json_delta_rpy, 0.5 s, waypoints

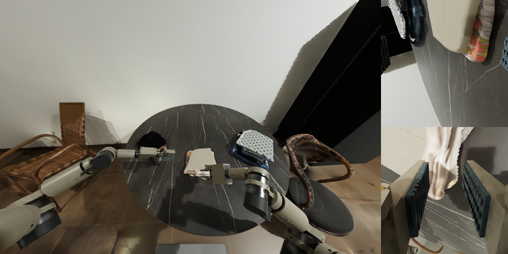R 478 -70 73, 41 50 -76, -88 -1 -48, 24. L 565 109 121, 27 -87 -42, 6 45 -89, 74. Base. Camera 167 -1 650, 79 0 -62, 0 -100 0

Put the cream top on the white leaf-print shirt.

{"right": {"position": {"x": -9.9, "y": 0.7, "z": 28.5}, "rotation": {"roll": -0.2, "pitch": 0.0, "yaw": 0.0}, "grip": 1.00}, "left": {"position": {"x": 0.0, "y": -0.1, "z": 0.0}, "rotation": {"roll": 0.0, "pitch": 0.0, "yaw": -0.1}, "grip": 1.00}}
